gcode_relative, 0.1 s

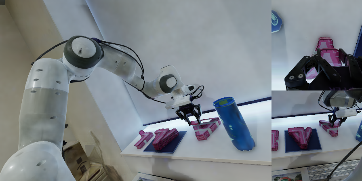R 635 -56 98, 1 0 -100, -15 99 -1, 51. Camera 39 -464 421, 63 78 -2, 69 -57 -45

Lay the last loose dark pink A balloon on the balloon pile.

G91 G1 X12.2 Y1.9 Z16.0 A0.0 B0.0 C0.0 S10.6
